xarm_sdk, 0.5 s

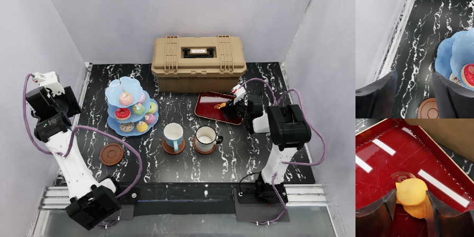R 422 -200 34, 74 57 -34, 61 -79 -1, 39. L 277 443 286, 84 27 -48, 31 -95 1, 49. Camera -184 20 947, 51 2 -86, -1 -100 -3
right.set_servo_cartesian([422.0, -199.6, 34.4, -178.6, -70.0, 36.2])
right.set_gripper_position(366)
left.set_servo_cartesian([276.8, 443.1, 285.8, 179.2, -61.5, 18.5])
left.set_gripper_position(463)

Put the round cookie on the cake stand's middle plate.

right.set_servo_cartesian([424.4, -197.9, 65.5, -182.6, -71.7, 40.5])
right.set_gripper_position(296)
left.set_servo_cartesian([276.9, 443.0, 285.8, 179.2, -61.5, 18.5])
left.set_gripper_position(470)
